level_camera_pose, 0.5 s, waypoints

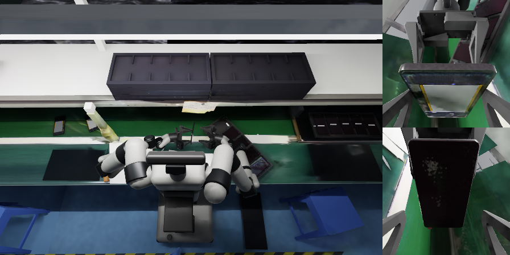R 72 1131 536, -95 13 30, 7 -82 56, 89. L 3 1117 522, 95 23 22, -6 82 -56, 77. Camera 1317, 1 89 46, 100 -1 0
R518783384405513530507418556089 L501779381595523522494582444077

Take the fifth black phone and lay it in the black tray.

R507784388404510527507417556090 L501779381595523522494582444064
